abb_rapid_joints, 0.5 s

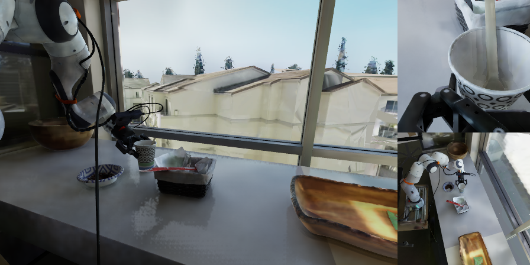R joints 33 37 -1 -100 -49 92 -34, 542 104 72, 0 -88 -48, -100 1 -3, 78. Camera -7 -470 343, 84 49 -23, 51 -86 1
MoveAbsJ [32.8,37.2,-1.2,-100.1,-49.1,92.3,-33.8], vmax, fine, tool0;
g_MoveTo 78.1;

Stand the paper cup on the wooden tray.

MoveAbsJ [33.6,25.9,-0.8,-100.1,-48.9,83.3,-42.9], vmax, fine, tool0;
g_MoveTo 77.6;
